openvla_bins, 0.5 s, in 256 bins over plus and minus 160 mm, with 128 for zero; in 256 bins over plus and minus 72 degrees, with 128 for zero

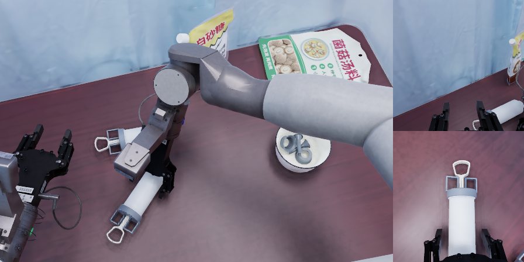R -101 110 846, -27 78 56, -87 -45 21, 64. L -253 7 714, 15 -80 58, 98 18 -1, 44. Camera 846, 0 -43 -90

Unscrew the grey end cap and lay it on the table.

129 129 129 128 128 128 0 156 128 131 150 112 151 164
